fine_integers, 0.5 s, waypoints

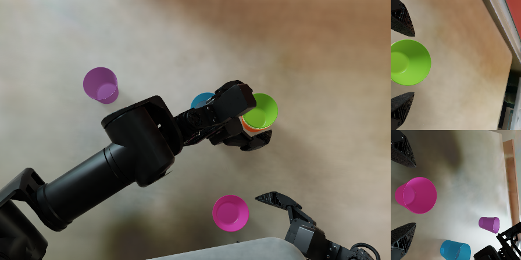R 189 -86 113, 26 75 -61, 94 -33 0, 92. L 425 -110 113, 37 -68 -63, -88 -48 1, 92. Camera 186 16 1046, 19 2 -98, 9 -100 0
18913,-8584,11341,-19848,-14156,-9793,9159,42531,-10986,11346,21466,-12693,10190,9172

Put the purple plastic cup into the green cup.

18914,-8598,11316,-19857,-14137,-9793,9192,42662,-4701,14098,21898,-12076,10608,9240
